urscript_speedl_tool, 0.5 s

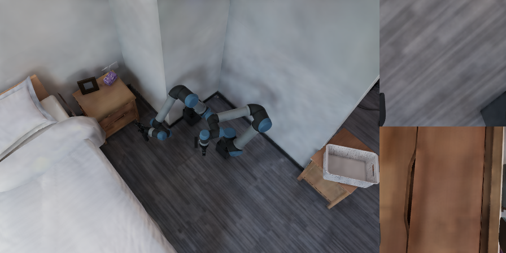R -462 2526 1427, -84 28 46, -23 -96 17, 85. L 123 2490 1186, 1 100 1, 1 -1 100, 85. Camera 2947, 0 87 49, 100 0 0

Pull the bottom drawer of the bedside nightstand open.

speedl(in_tool([-0.018, -0.151, 0.349, -0.10, -0.16, 0.07]), a=5) # right
rq_move(0) # right
speedl(in_tool([0.000, 0.000, 0.000, 0.00, 0.00, 0.00]), a=5) # left
rq_move(0) # left
